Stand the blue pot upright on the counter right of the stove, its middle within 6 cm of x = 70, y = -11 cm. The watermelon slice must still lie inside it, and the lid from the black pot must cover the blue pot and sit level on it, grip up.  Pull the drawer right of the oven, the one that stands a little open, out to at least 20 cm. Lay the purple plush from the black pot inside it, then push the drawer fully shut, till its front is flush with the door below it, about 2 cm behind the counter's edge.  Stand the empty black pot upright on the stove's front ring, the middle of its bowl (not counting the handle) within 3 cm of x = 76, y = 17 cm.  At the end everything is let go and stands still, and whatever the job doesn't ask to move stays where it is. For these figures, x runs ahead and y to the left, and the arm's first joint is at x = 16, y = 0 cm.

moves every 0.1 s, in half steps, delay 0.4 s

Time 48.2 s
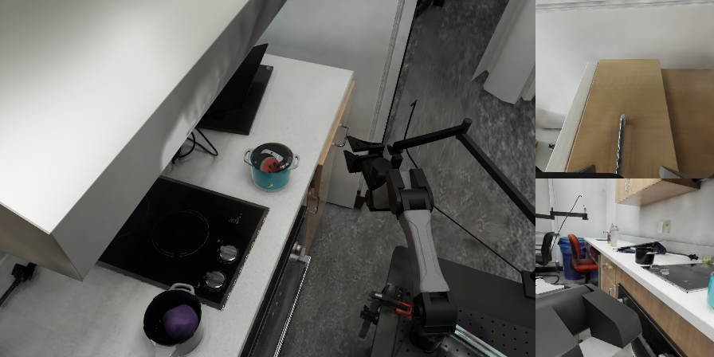C550 R572753507484496599499600504070

R489476528504500499509
R489482522
R489484513
R489484509
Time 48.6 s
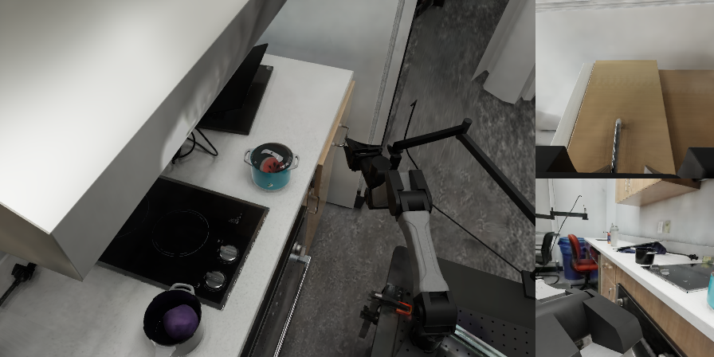C550 R572754510483496599499600504043

R489480509
R489478509506502500500
R489478509506502500500
R491480508506500500500
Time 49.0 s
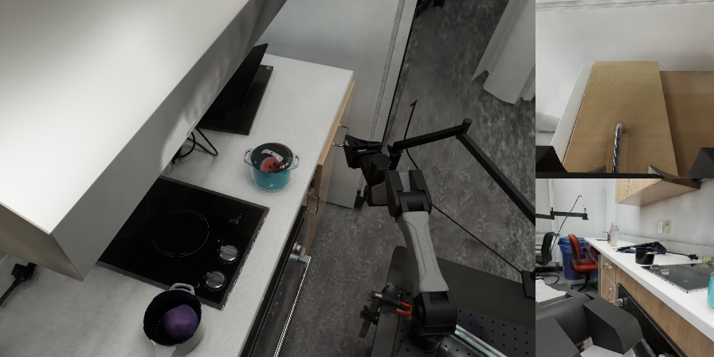C550 R572754511483497599499600503046

R492484506
R491492501
R494500500
hold
